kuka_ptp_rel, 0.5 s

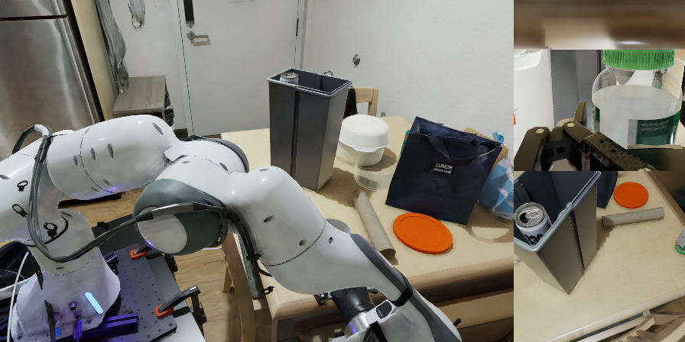R joints -48 66 -8 -75 69 67 -150, 515 -259 62, 35 94 0, -94 35 -1, 88. Camera 71 -614 683, 45 69 -56, 84 -54 0

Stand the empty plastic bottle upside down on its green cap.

PTP_REL {A1 -5.19, A2 2.96, A3 0.10, A4 9.84, A5 -1.02, A6 -5.43, A7 5.19}
